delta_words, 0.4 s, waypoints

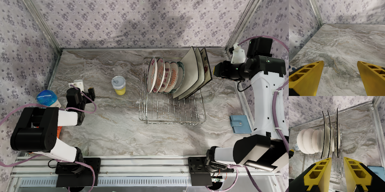R 319 576 447, -23 79 57, 96 29 -2, 26. L -343 783 485, -19 46 87, 98 3 20, 76. Camera 852, -1 87 50, 100 1 0

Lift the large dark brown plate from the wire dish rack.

R left 6 down 33 away 15 tipaway 3 cw 2 tipleft 1 close 1 L right 29 up 12 near 1 tipnear 1 cw 1 tipright 14 close 33
